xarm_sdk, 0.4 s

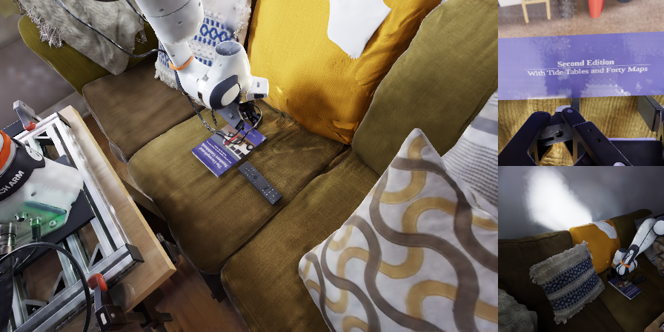R 558 47 151, 7 2 -100, -3 100 2, 60. Camera 253 -470 893, 21 44 -87, 77 -63 -13
arm.set_servo_cartesian([558.4, 47.3, 151.1, 179.1, 4.0, -178.3])
arm.set_gripper_position(578)

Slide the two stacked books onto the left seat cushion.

arm.set_servo_cartesian([540.4, 53.9, 151.4, 178.4, 3.5, -174.7])
arm.set_gripper_position(581)
